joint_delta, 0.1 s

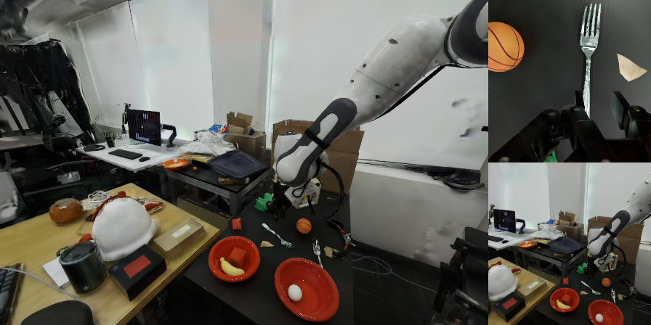R joints 8 56 -5 -94 7 152 4, 660 39 103, 1 0 -100, 12 99 0, 34. Camera 322 527 563, 70 -61 -36, -66 -76 1

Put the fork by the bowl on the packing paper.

R496533504531501502498501
